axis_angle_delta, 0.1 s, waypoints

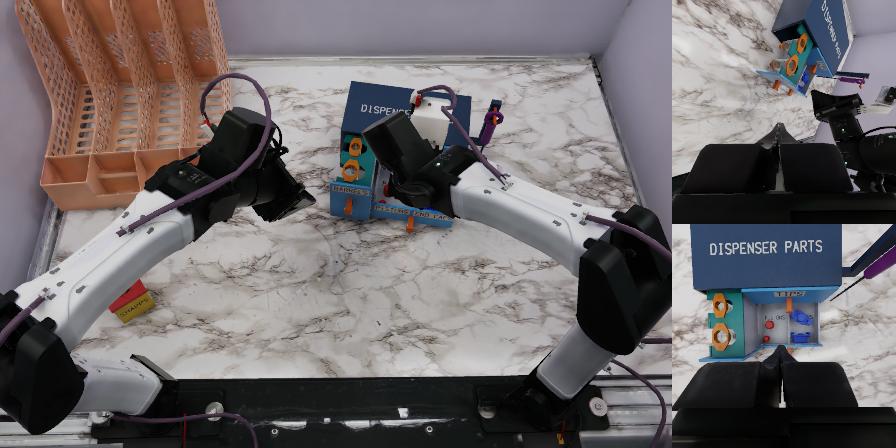R 352 -109 137, 73 -14 -67, -19 -98 0, 0. L 284 69 197, 57 -42 -71, 29 -70 65, 0. Camera -178 32 917, 50 -1 -87, -2 -100 1

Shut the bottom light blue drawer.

right position: -3.5 -4.2 -5.6; rotation: -0.15 -0.99 0.06 9.5
left position: 1.8 -1.7 -2.5; rotation: 0.65 -0.66 -0.38 19.8
